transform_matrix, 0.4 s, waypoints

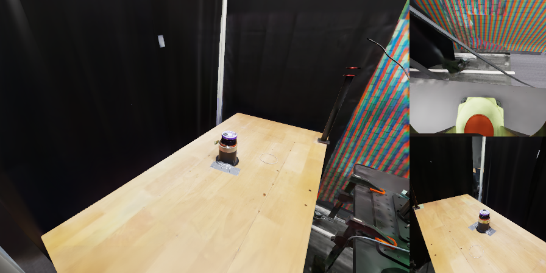R -104 -212 73, 10 -63 -77, -99 -13 -3, 62. Camera 274 648 467, 56 -67 -49, -76 -65 1
matrix: 0.084 -0.991 0.105 -0.104 -0.768 -0.131 -0.627 -0.212 0.635 -0.028 -0.772 0.073; gripper: 0.062

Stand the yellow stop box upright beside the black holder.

matrix: 0.079 -0.993 0.088 -0.107 -0.775 -0.117 -0.622 -0.214 0.627 -0.019 -0.778 0.073
